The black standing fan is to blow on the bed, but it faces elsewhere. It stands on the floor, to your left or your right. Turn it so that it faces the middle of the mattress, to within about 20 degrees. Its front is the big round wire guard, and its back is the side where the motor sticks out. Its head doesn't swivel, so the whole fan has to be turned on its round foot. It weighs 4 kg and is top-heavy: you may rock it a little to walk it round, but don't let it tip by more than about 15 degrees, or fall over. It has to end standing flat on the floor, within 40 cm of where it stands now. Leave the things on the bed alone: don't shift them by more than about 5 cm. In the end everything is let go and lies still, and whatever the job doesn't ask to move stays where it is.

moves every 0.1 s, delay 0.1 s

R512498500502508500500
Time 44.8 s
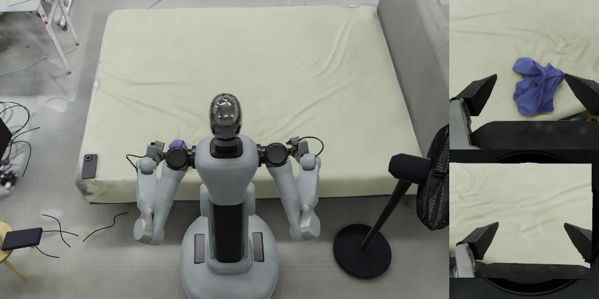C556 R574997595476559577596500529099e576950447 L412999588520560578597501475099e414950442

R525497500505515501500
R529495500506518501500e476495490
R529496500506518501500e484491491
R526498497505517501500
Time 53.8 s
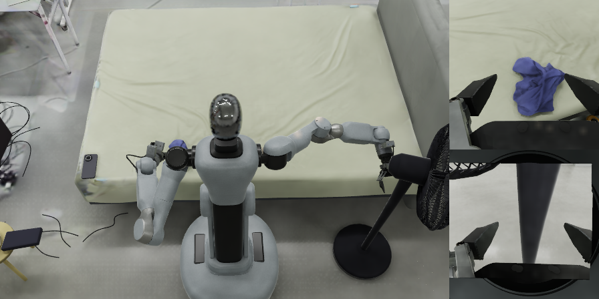C556 R702992515514531406401499485099e607937575 L412999588520560578597501475099e414950442

R502507482
R501507480
R501504483
R501503488
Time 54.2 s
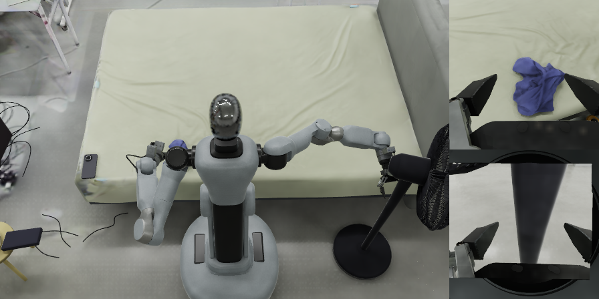C556 R703995509515531406401499484099e607939574 L412999588520560578597501475099e414950442

R500503490e499508495
R501502491e499509495
R503498491
R502500494
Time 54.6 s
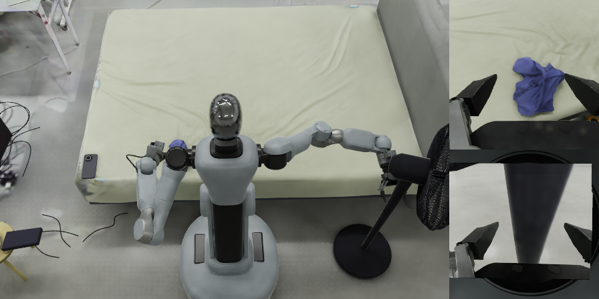C556 R703996505514532406401499485099e607941572 L412999588520560578597501475099e414950442

R501501494
R501501494
R501502493
R500501495500500500460
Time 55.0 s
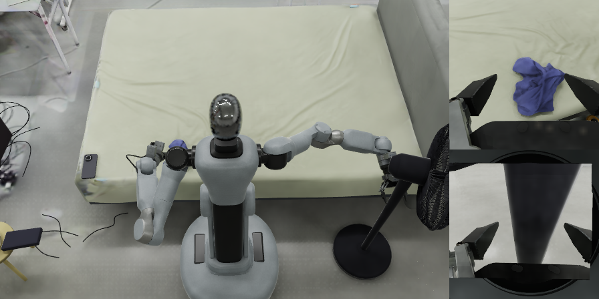C556 R704997504514531406401499485099e607942572 L412999588520560578597501475099e414950442

R500500497500500500460
R500499499500500500460
R500500500500500500460
R503500501500499500460
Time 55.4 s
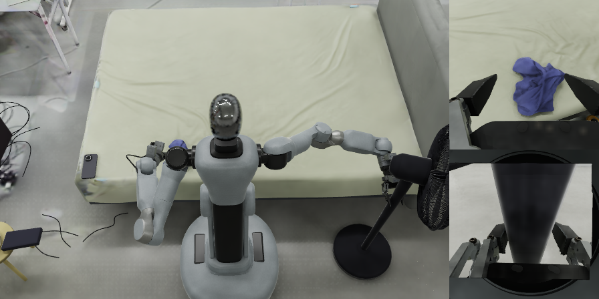C556 R703997502513531406401499486059e607942572 L412999588520560578597501475099e414950442

R503501501500499500460
R503501501500499500460
R503501501500499500460
R503501502
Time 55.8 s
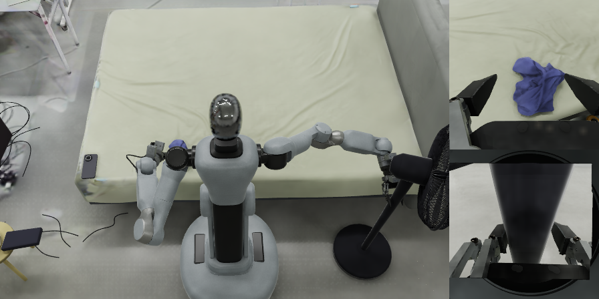C556 R703997502513531406401499486059e607942572 L412999588520560578597501475099e414950442

R502501502
R502501502
R502501501
R502501501
R502501501
R502501501
R502501501
R502501501
R502501501
R502501501
R502501501
R502501501
R488498499500499498490
R473495496501499495490
R467492495501501495490
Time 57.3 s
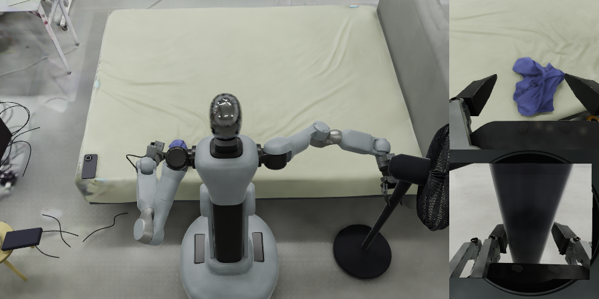C556 R701997503518532407402502481059e601942577 L412999588520560578597501475099e414950442

R463491488501500496490
R462491480502497496490e456503530
R477493479502491498490e461507522
R493495481502487501490
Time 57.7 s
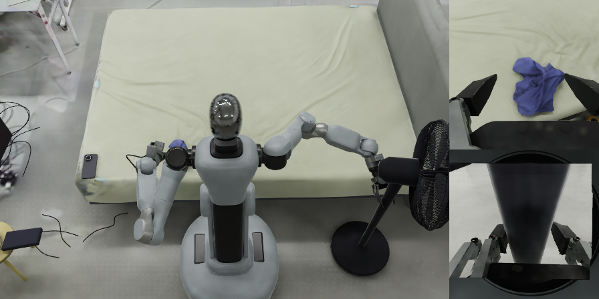C556 R692995501527534410404507473059e588941587 L412999588520560578597501475099e414950442

R505497485502485503490
R506497488501485503490
R509497490500485504490
R511497494499484504490
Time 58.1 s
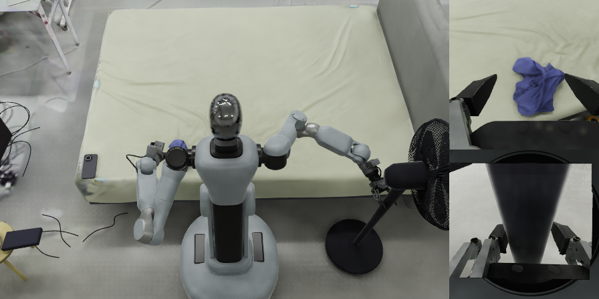C556 R697995498549539422415503447059e578945591 L412999588520560578597501475099e414950442

R511497500498483503490e482522495
R511497505497483503490e481525493
R510497510496482502490
R509498513496482502490
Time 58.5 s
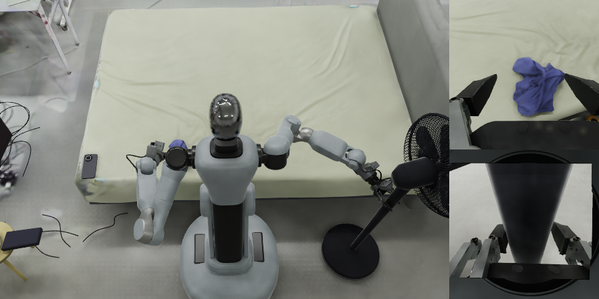C556 R702995500564539434429498430059e572951589 L412999588520560578597501475099e414950442

R506498516495482501490
R503497518495481500490
R499498519496480498490
R496498518496481498490
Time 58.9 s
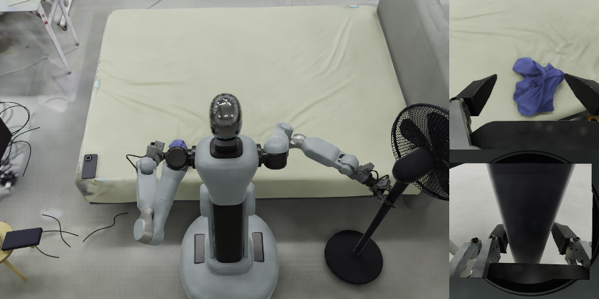C556 R703994506580536451450493414059e563960585 L412999588520560578597501475099e414950442

R492498515497481497490e477517489
R490498513497481496490e480516489
R488499508498482496490
R486500504499482497490
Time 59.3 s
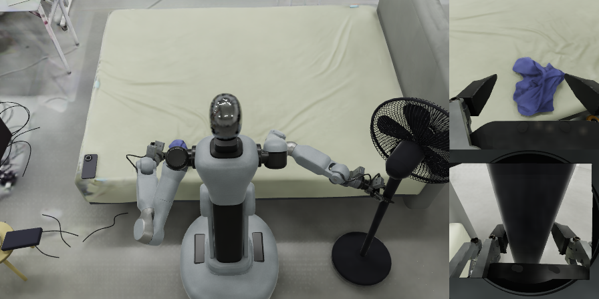C556 R701993513592530475476492403058e555969579 L412999588520560578597501475099e414950442

R486500499500482497490
R486501496500482497490e497521473
R488502492501482497490e505521469
R490502488502483498490
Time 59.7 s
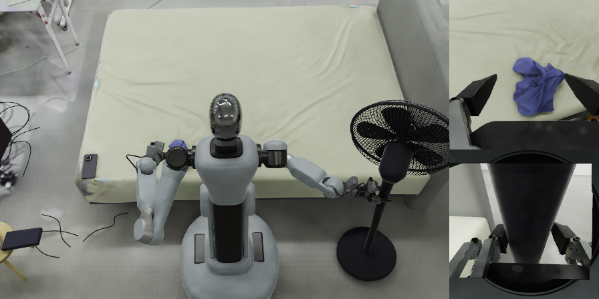C556 R695992515597523506508496400058e553979565 L412999588520560578597501475099e414950442

R494503484502484500490
R497503484502483501490
R501503485503483502490
R503504485502483502490
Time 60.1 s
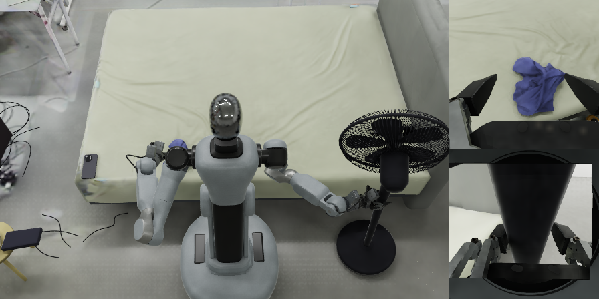C556 R694992513591522534534501406058e559988545 L412999588520560578597501475099e414950442

R506504487502483503490e509516424
R508504489501483504490e506511418
R510505493499482505490
R511505499499482505490
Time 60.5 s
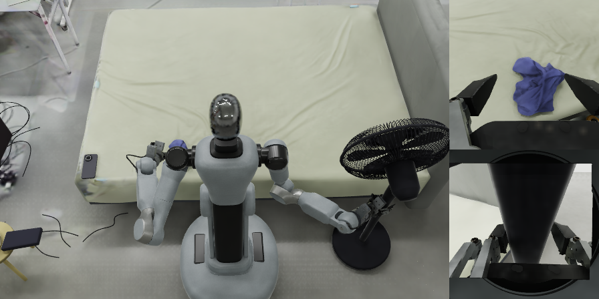C556 R696992510580524555555506417058e565992521 L412999588520560578597501475099e414950442

R511504501498483505490e518489434
R511504501497483504490e516484432
R508504504495483503490
R506503505495486502490
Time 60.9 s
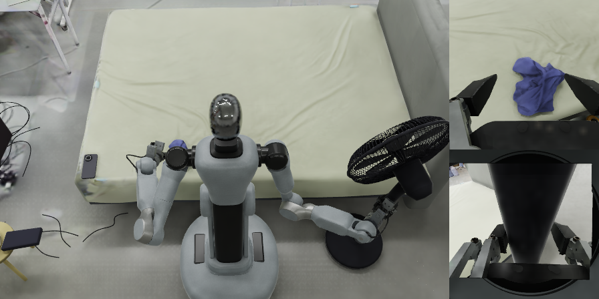C556 R698993514561529574575509435058e574988498 L412999588520560578597501475099e414950442

R506502503496490502490e512482463
R505501500497493501490e506483464
R503502500497494500490
R502501502497494499490
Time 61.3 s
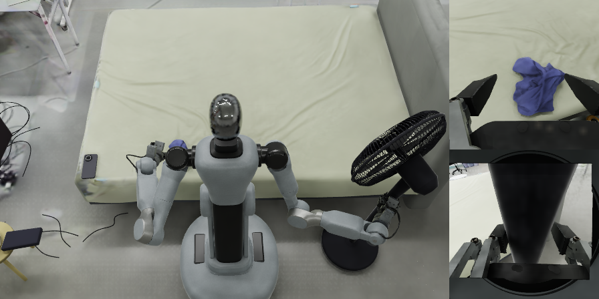C556 R698994517546533582585509449058e580980484 L412999588520560578597501475099e414950442

R503500502497494499490e507484476
R504500500497494499490e507481471
R504501497497497499490
R506500497
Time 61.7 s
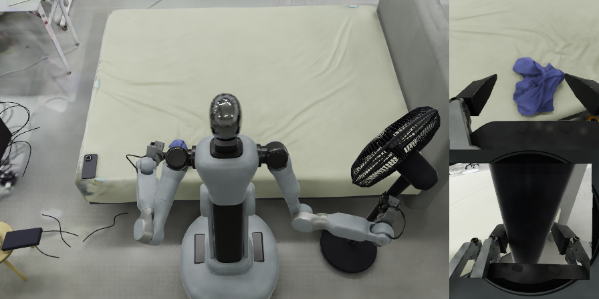C556 R697994519538535586590507457059e582976477 L412999588520560578597501475099e414950442

R506499497e501496494
R506499496e500496494
R505499495
R505499495
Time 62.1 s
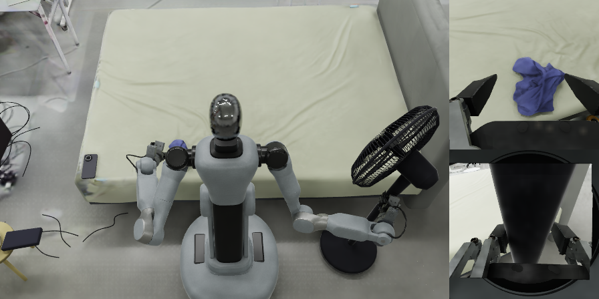C556 R697994519538535586590507457059e582976476 L412999588520560578597501475099e414950442

R505499495
R506499495
R506499495
R505499496
R505499496
R506499496
R506499496
R505499496
R494501503499502497490
R484503508499502496490
R481503511500501496490e470506492
R491501506e480497484
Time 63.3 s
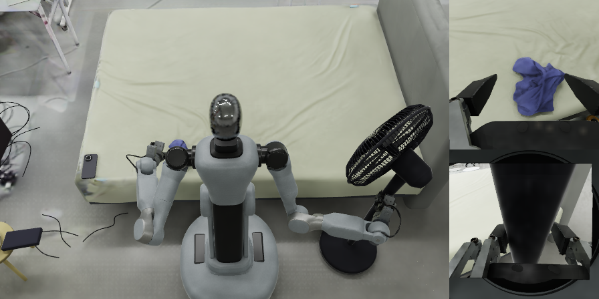C556 R691995523540533586590504457058e576978476 L412999588520560578597501475099e414950442

R494502502499501498490
R494501503499502497490
R493501504499502497490e484499492
R496500503e487496489
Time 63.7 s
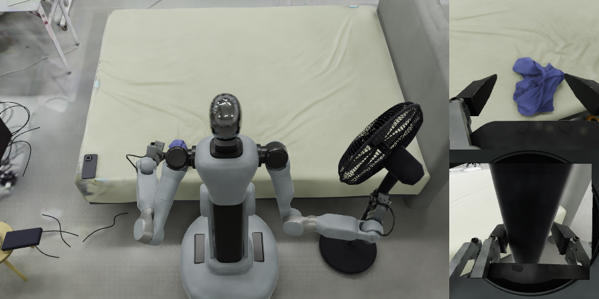C556 R687996524540532586590502457058e570978473 L412999588520560578597501475099e414950442

R497501501499501498490
R500500500
R501499500
R500499501e493495491
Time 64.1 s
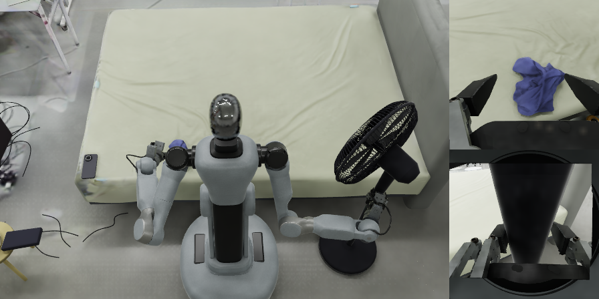C556 R685997525540532586590501457058e566978470 L412999588520560578597501475099e414950442

R499499502e492494490
R498500503500501498490
R499500503
R499499503
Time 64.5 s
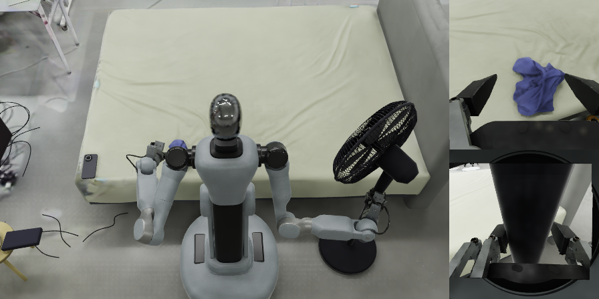C556 R684997526543531585589500455059e564977468 L412999588520560578597501475099e414950442

R499499503e499497495
R499499503e499497495
R499500503
R500500503
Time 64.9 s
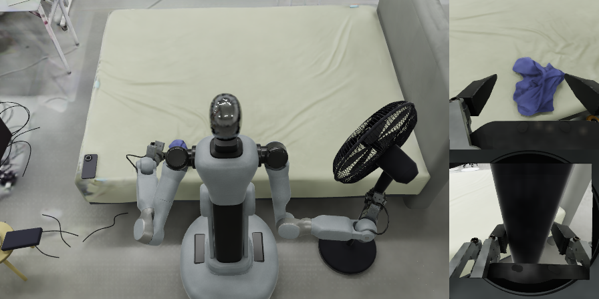C556 R684997525543531585589500455058e563976467 L412999588520560578597501475099e414950442

R500499503
R500500502
R500500502
R500500502
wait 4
R500500500500500500540
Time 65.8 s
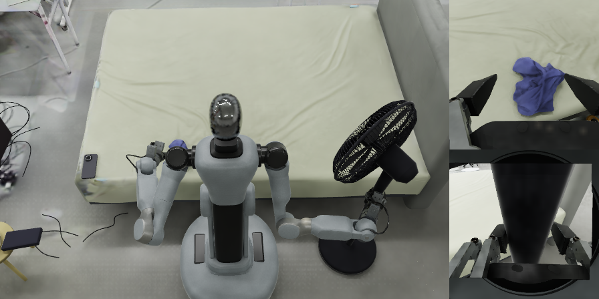C556 R684997526543531585589499455058e563976467 L412999588520560578597501475099e414950442

R500500500500500500540
R500500500500500501536
R500500497500501501517
R500500497500500500505
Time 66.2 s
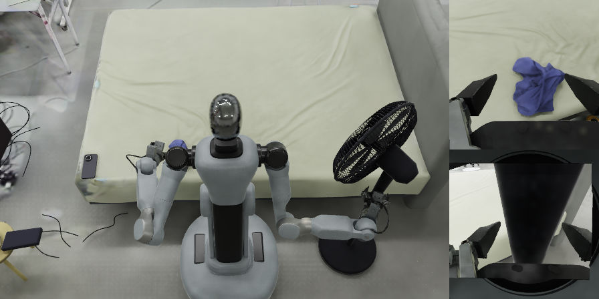C556 R684997527542531585590499456097e563976467 L412999588520560578597501475099e414950442

R500500497
R501501497
hold
R494495487502503499500
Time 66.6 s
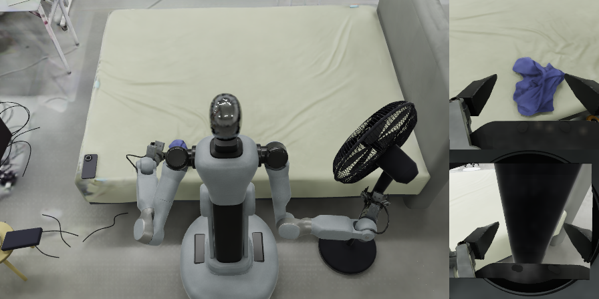C556 R684997527542531585590499456098e562976467 L412999588520560578597501475099e414950442

R487491474503506498500
R485493472503506499500
R484491476503506498500
R481489476503506497500e469499497
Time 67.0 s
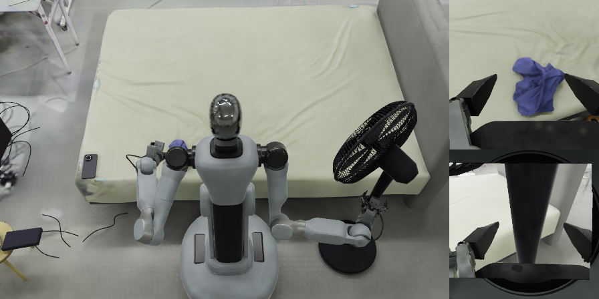C556 R680994518548527583586500450098e555977467 L412999588520560578597501475099e414950442

R481492475503506497500e473509512
R488495484501504498500
R491494490503504498500
R490494490503503498500
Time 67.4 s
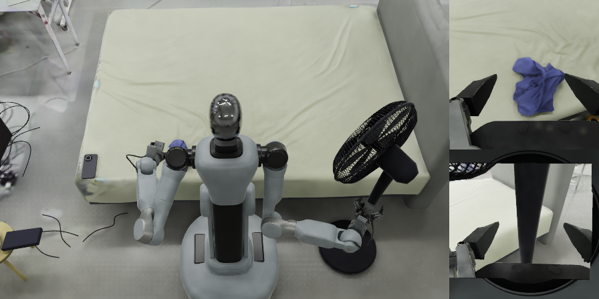C556 R673992509555523580583499444098e547981473 L412999588520560578597501475099e414950442

R492493489503504498500
R493495490501503498500
R493496493501502499500
R494498494501502499500
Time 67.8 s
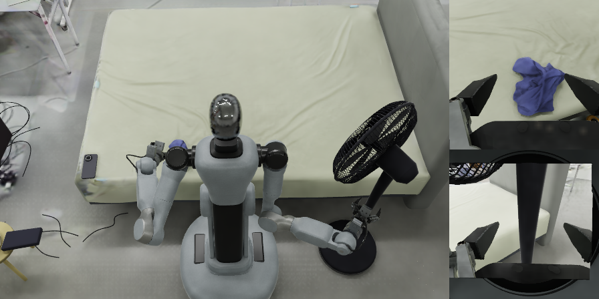C556 R670990505558520579581499441098e546986482 L412999588520560578597501475099e414950442

R495499496
R495499496
R495499496501501499500
R495499495
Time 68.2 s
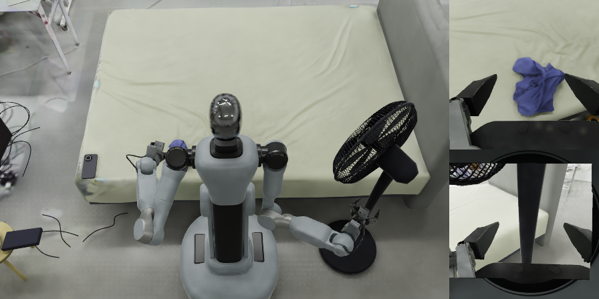C556 R668989503560518578579499439098e546988486 L412999588520560578597501475099e414950442

R497500498501501500500
R499500498
hold
hold
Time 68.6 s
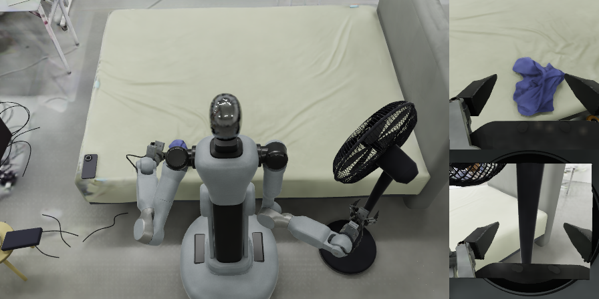C556 R668989502561517578579500438098e546989488 L412999588520560578597501475099e414950442

hold
hold
hold
hold
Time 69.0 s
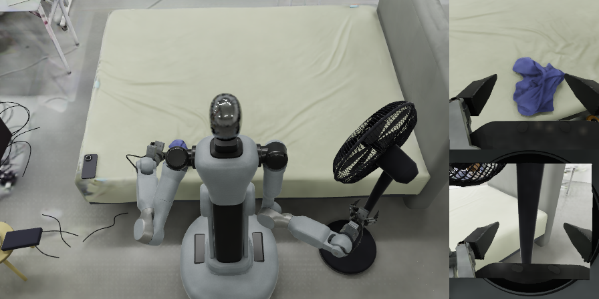C556 R668989502561517578579500439098e546989488 L412999588520560578597501475099e414950442

hold
hold
hold
hold
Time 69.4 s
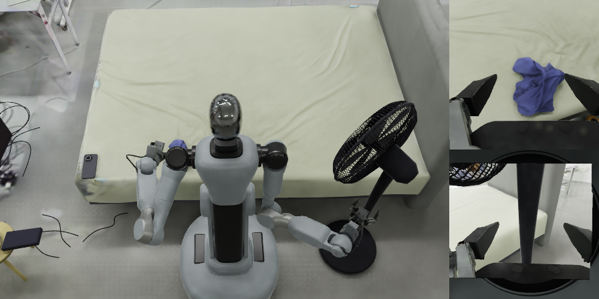C556 R667989502561517578579500439098e546989488 L412999588520560578597501475099e414950442

hold
hold
hold
hold
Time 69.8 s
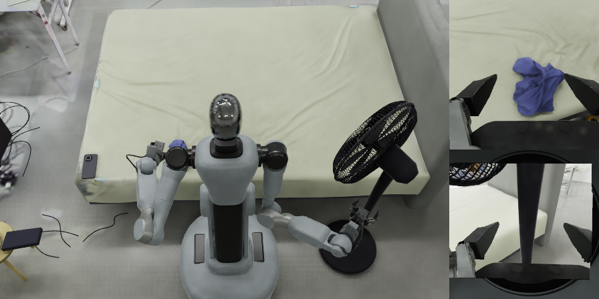C556 R667989502561517578579500439098e546989488 L412999588520560578597501475099e414950442

done
